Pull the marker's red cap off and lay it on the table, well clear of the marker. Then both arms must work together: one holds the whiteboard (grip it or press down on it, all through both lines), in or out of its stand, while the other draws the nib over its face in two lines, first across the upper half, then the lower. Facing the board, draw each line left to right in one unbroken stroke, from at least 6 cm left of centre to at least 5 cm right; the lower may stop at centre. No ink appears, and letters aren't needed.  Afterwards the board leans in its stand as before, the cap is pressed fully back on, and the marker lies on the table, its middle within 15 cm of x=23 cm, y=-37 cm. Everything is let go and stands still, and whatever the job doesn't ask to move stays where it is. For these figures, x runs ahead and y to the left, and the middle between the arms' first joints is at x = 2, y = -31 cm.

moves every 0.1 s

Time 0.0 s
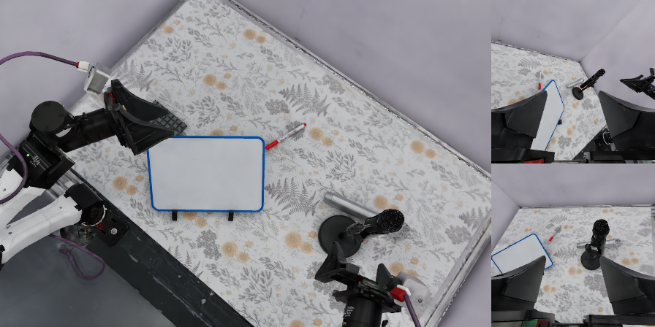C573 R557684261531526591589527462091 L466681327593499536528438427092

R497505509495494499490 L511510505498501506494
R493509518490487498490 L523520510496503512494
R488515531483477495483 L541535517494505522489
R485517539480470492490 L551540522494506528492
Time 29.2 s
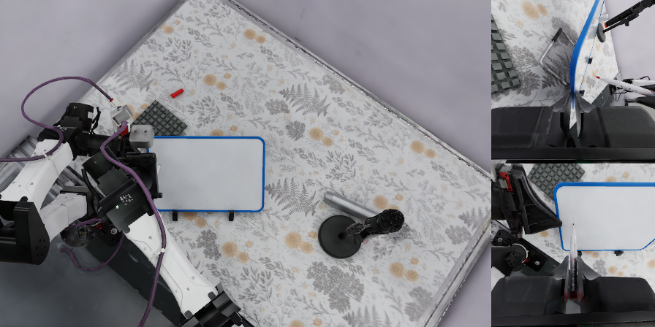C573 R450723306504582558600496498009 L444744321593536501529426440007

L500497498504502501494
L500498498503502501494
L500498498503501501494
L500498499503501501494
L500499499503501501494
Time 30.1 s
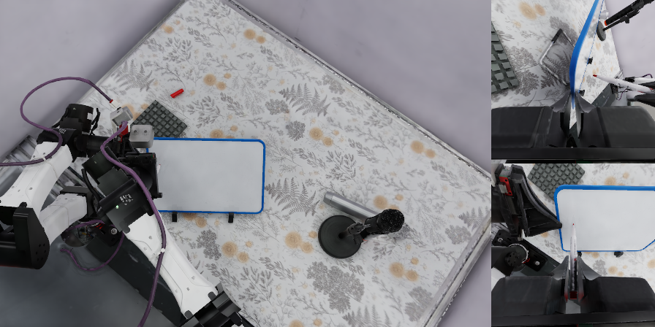C573 R450723306504582558600496498009 L445743320593536500528427438007

hold
L500500502
L500500502
L500500502
R503503502498500500491 L500500502
R506506504 L500500503
R510509506496501500491 L500500502
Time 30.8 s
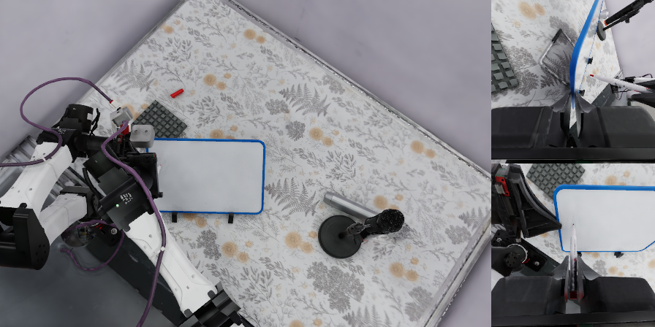C573 R451724307505582557600496498009 L444743320593536500528427438007

R515509508495501500491 L500500502
R517509508496501500491 L500500502
R518508507496500501491 L500500502
R519504504 L500500502
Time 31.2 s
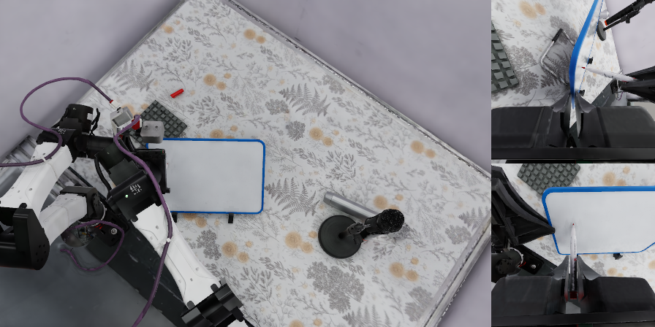C573 R454727309505584554600497496009 L444743320593536500529427438007

R523505504 L500500502
R530505503 L500500502
R536505503498501497491 L500500502
R542505503498502495491
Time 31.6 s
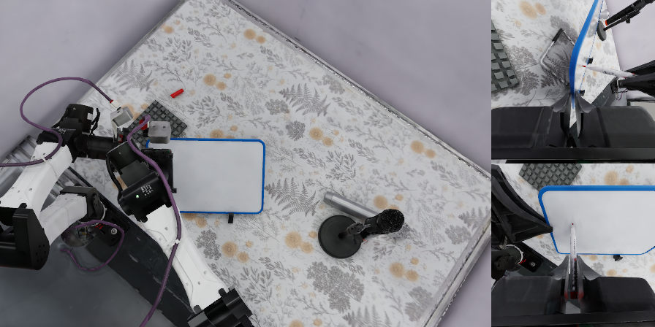C573 R457728309499585553600502498009 L444743320593537501529427438007

R545504503499502494491
R546504503499502494491
R548504503499503494491
R547503504500503494491
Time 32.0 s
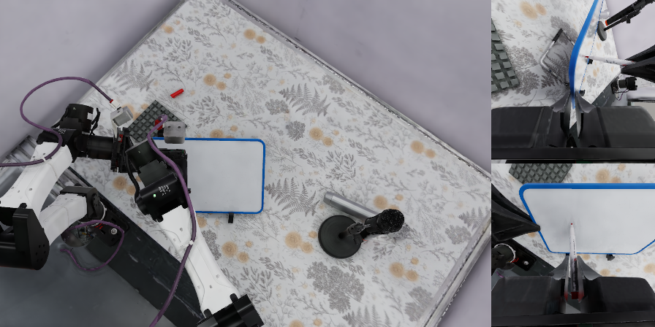C573 R463728309498585552600503499009 L444743321593537501529427438007

R546503504500503493491
R547502504500503493491
R547502504500503493491
R548502504500503493491
